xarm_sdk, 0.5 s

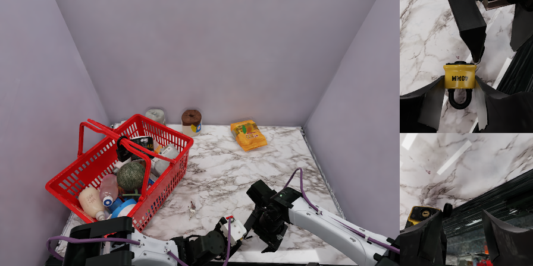R 133 -168 71, -2 3 -100, -63 -78 -1, 65. L 147 -91 67, 51 -77 -39, -83 -55 -1, 44. Camera -79 30 826, 70 1 -72, 2 -100 1
right.set_servo_cartesian([132.5, -168.4, 70.9, -179.3, 1.8, -38.9])
right.set_gripper_position(528)
left.set_servo_cartesian([146.9, -90.6, 67.4, -178.1, -67.3, -58.1])
left.set_gripper_position(357)

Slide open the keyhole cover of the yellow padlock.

right.set_servo_cartesian([124.4, -184.9, 68.4, -181.1, 0.7, -39.7])
right.set_gripper_position(520)
left.set_servo_cartesian([143.6, -91.8, 67.3, -178.1, -67.3, -59.4])
left.set_gripper_position(243)
